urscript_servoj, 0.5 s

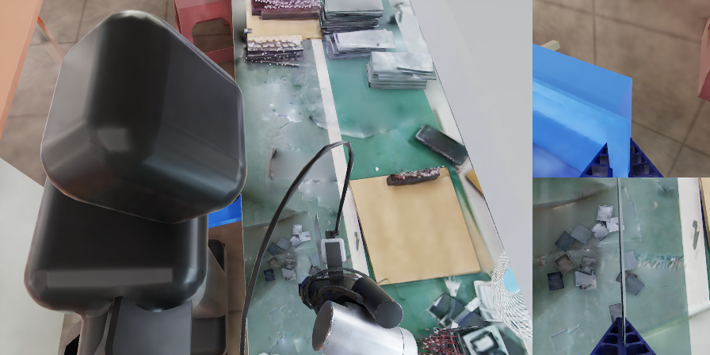R joints -57 -71 51 -127 -89 64 -115, 292 -91 203, 0 50 -86, 100 0 0, 2. L joints 29 30 31 -62 87 76 -25, 13 433 -67, 25 -46 -85, -9 87 -49, 11. Camera 158 -204 948, 3 43 -90, 100 -7 0
servoj([-0.9937, -1.2425, 0.8960, -2.2183, -1.5476, 1.1118, -2.0041]) # right
rq_move(250) # right
servoj([0.5120, 0.5290, 0.5457, -1.0816, 1.5157, 1.3345, -0.4442]) # left
rq_move(227) # left

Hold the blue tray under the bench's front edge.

servoj([-0.8773, -1.1744, 0.9550, -2.1410, -1.3489, 0.9833, -1.8871]) # right
rq_move(255) # right
servoj([0.4597, 0.4963, 0.4843, -1.2751, 1.4258, 1.2887, -0.6721]) # left
rq_move(255) # left
